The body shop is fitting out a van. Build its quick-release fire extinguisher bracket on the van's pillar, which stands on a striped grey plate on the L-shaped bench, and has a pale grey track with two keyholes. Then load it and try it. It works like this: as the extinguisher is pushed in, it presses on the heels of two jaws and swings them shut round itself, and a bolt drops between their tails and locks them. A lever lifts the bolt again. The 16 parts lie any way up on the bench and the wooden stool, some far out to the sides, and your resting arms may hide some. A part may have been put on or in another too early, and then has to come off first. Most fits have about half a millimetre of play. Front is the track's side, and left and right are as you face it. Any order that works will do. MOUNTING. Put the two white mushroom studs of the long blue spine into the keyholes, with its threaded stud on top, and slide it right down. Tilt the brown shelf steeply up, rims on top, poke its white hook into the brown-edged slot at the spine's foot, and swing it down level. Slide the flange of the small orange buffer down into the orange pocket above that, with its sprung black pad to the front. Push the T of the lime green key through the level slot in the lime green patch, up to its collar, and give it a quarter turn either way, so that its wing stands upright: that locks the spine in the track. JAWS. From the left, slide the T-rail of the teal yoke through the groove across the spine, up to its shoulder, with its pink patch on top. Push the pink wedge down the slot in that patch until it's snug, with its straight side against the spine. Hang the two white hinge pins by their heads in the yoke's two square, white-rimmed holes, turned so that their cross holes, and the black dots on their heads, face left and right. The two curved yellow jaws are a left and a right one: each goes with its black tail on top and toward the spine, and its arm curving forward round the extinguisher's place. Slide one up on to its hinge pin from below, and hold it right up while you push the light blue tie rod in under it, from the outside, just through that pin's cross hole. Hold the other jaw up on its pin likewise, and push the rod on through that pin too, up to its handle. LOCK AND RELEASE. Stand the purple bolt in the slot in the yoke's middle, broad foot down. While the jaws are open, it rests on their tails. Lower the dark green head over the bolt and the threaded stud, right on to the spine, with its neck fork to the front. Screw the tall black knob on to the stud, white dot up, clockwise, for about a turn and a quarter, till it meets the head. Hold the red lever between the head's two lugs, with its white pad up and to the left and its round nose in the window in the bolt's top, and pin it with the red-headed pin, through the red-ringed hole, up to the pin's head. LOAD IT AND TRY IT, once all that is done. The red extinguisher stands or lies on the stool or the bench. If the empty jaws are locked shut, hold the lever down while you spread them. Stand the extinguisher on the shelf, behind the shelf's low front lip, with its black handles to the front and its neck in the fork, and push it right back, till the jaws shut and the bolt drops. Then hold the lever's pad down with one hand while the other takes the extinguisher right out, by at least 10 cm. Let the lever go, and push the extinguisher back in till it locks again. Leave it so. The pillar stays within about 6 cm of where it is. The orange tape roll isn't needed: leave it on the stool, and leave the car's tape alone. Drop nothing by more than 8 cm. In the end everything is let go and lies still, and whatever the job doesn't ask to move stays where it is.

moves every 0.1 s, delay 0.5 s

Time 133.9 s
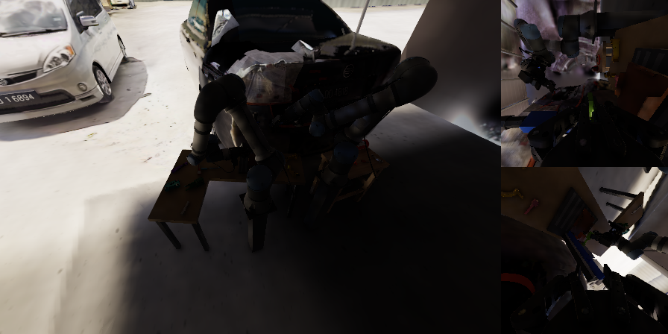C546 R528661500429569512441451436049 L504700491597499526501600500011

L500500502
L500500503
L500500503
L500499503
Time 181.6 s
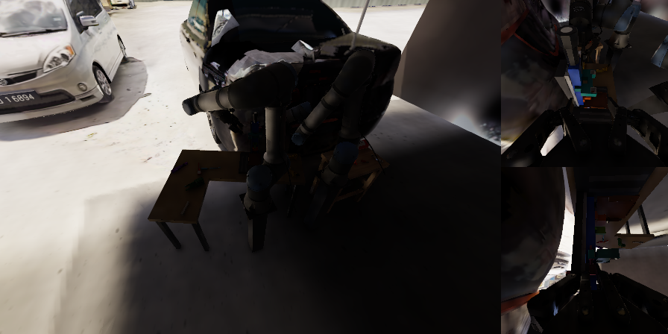C546 R511670507413550504498504400014 L484668498572570503504501400072

hold
hold
hold
hold
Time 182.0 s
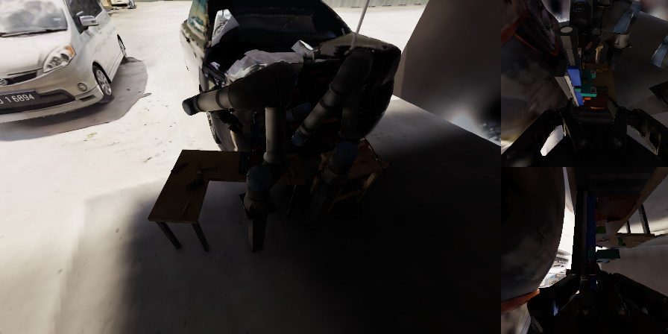C546 R511671507413548504498504400014 L484668498572570503504501400072

R500501500
R500502500
R500502500
R500503500
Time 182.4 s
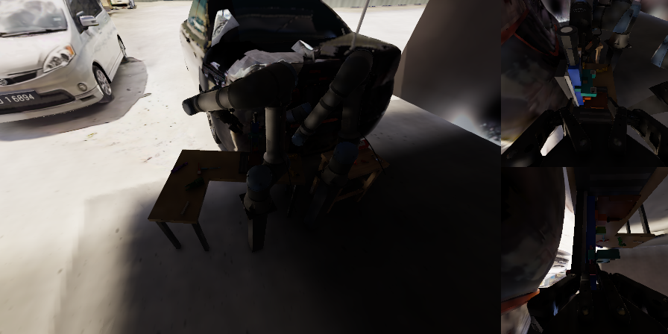C546 R511671507413548504498504400014 L484668498572570503504501400072

R501504500
R501504500
R500500500500500500490
hold
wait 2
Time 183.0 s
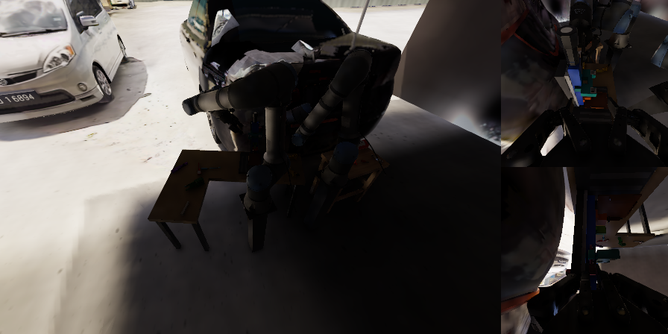C546 R511671507412548504498504400014 L484668498572570503504501400072

R500500500500500500514
R500500500500500500508
R500500500500500500508
hold
hold
